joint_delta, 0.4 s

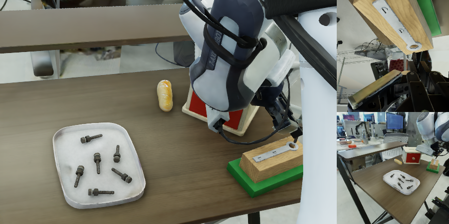R joints 13 35 -25 -116 -49 137 131, 550 -235 101, -10 -69 -72, 99 -14 0, 13. Camera -97 213 690, 74 -22 -63, -17 -98 15

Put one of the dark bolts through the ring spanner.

R499511501503501508508487
